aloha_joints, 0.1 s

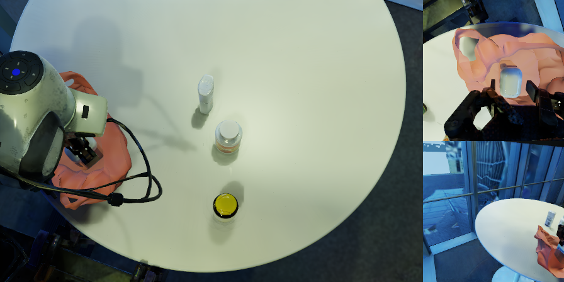R joints 12 1 0 -153 5 152 36, 402 81 105, -2 1 -100, 46 89 0, 60. Camera 260 -244 1025, 25 9 -96, 35 -94 0
[0.211, 0.017, -0.005, -2.677, 0.081, 2.647, 0.633, 0.69]

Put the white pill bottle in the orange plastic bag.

[0.154, -0.072, -0.047, -2.626, 0.033, 2.505, 0.537, 0.99]
